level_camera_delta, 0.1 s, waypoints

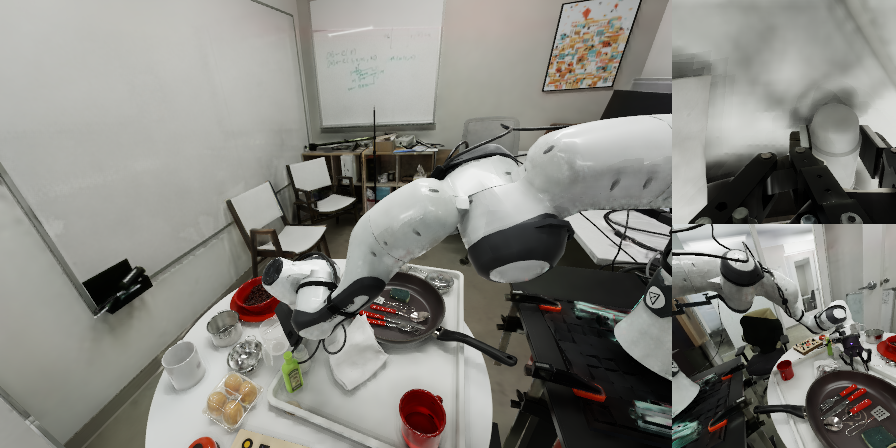R -62 652 631, 34 86 37, -48 -18 86, 39. Camera 681, -4 45 89, 100 9 0

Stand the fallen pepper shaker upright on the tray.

R500498498499499499461
